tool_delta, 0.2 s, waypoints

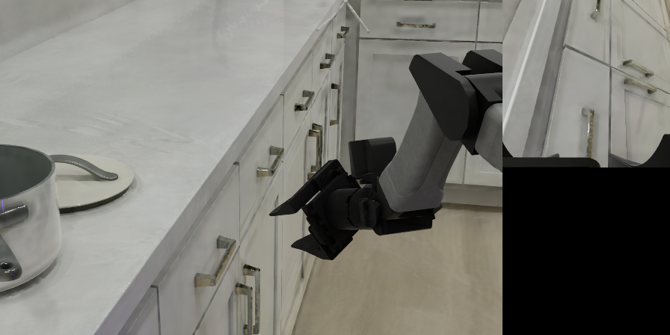R 53 515 1121, -50 35 79, 55 84 -3, 58. Camera 433, 0 35 94, 100 0 0

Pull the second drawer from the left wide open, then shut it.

R475524529500499511499
